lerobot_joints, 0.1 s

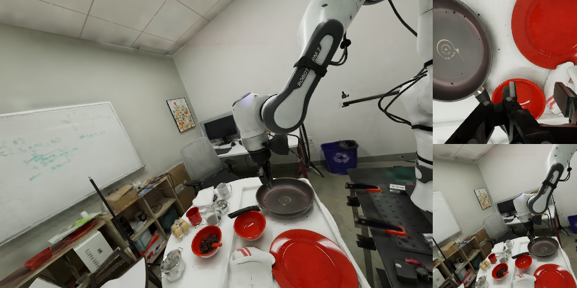R joints 4 -3 15 -140 -5 136 16, 451 144 299, 1 -8 -100, -14 99 -8, 48. Camera 255 603 625, 62 -75 -21, -77 -54 -35
{"j1.pos": 3.8, "j2.pos": -3.3, "j3.pos": 15.4, "j4.pos": -139.8, "j5.pos": -5.2, "j6.pos": 135.9, "j7.pos": 15.9, "grip.pos": 54}

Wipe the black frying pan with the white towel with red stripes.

{"j1.pos": 4.8, "j2.pos": 4.5, "j3.pos": 16.5, "j4.pos": -134.7, "j5.pos": -8.0, "j6.pos": 138.5, "j7.pos": 19.0, "grip.pos": 54}
